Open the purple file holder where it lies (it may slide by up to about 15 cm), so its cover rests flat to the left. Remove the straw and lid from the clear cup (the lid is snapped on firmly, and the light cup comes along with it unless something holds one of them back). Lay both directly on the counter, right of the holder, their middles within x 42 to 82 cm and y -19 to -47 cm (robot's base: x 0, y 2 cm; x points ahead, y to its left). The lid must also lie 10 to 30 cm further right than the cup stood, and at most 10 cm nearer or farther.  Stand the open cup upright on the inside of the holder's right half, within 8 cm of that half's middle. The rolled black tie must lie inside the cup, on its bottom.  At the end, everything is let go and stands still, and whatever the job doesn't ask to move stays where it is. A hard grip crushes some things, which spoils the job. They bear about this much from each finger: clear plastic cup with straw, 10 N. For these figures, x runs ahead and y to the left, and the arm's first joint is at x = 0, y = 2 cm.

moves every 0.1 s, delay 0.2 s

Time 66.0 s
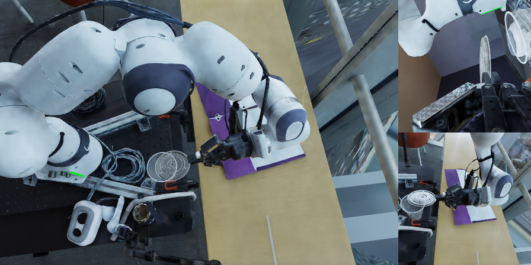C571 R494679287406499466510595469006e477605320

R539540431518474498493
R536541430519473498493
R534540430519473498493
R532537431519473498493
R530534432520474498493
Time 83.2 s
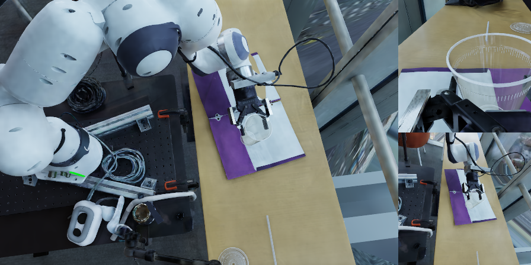C571 R547709319525531408404497472081e467596337

R508512499500499497500
R507512500
R506509500
R504505501
R502501501
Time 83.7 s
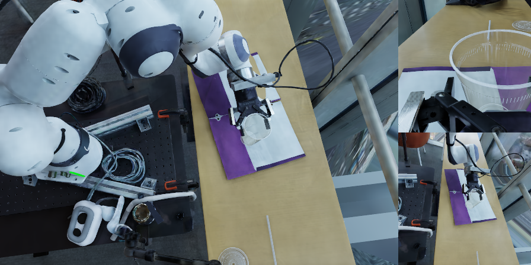C571 R549712319526531408404499472088e468598337

hold
R500497500
R499498499
R499498499
R498498499
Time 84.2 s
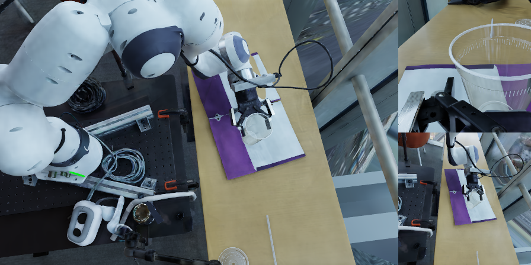C571 R550712319527530409404500472088e468599338

R498498499
R498498499
R498498499
R498498499
R498498499
R498498499
R498499499
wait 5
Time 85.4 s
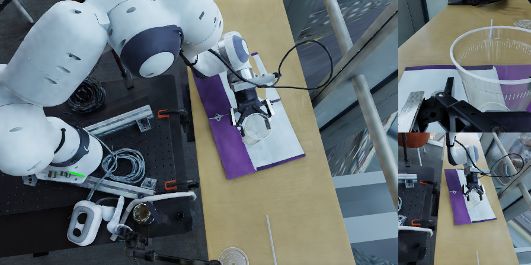C571 R549712319527530409404500471088e468598338

R499500501
R498500501
R494500508
R491500516
R488499528
R485498538
R483496543
R483494545
R485476540503507499500
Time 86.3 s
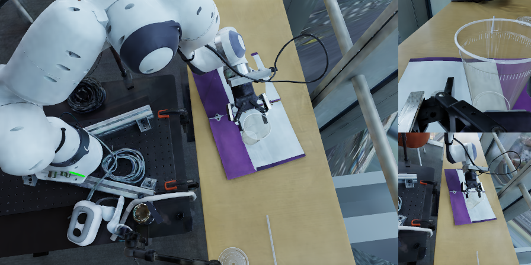C571 R546712329530532410405500468088e465597341

R487460533507511499500
R481444519511514499500
R474433507514516499500
R455436491515516500500
R438443478515515501500
